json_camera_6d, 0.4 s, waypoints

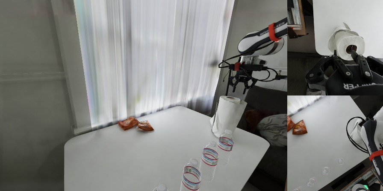R 619 -24 749, -1 95 30, -61 -25 75, 51. Camera 533, 1 -96 -30
{"arm": {"position": [0.619, -0.024, 0.749], "rotation": [-0.791, 0.178, -0.585, -0.611, -0.246, 0.752], "gripper": 0.051}}

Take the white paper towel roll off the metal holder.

{"arm": {"position": [0.620, 0.033, 0.770], "rotation": [-0.833, 0.163, -0.529, -0.553, -0.253, 0.793], "gripper": 0.051}}
